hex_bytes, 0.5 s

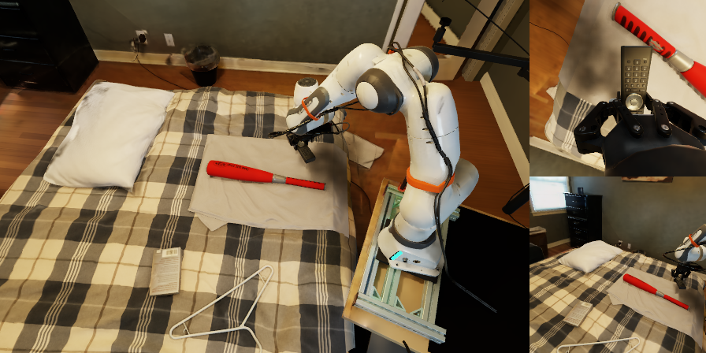R 160 1078 937, 3 100 -3, -92 2 -39, 49. Camera 1187, 0 81 58, 100 0 0

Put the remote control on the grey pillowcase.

950A397FA7F07FC522E30
